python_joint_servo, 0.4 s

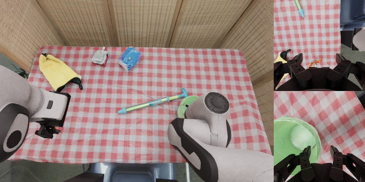R joints -9 -5 8 -158 -2 155 79, 398 -265 109, 3 -3 -100, -83 55 -4, 50. L joints 0 -40 0 -153 0 112 46, 331 248 311, -1 0 -100, -100 2 1, 85. Camera 243 -29 861, 36 2 -93, 7 -100 1
right.servo_j([-0.155, -0.087, 0.134, -2.759, -0.041, 2.707, 1.381])
right.gripper.move(0.050)
left.servo_j([0.003, -0.698, -0.003, -2.666, 0.002, 1.954, 0.803])
left.gripper.move(0.085)

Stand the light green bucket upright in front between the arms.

right.servo_j([-0.164, -0.035, 0.132, -2.771, -0.075, 2.781, 1.405])
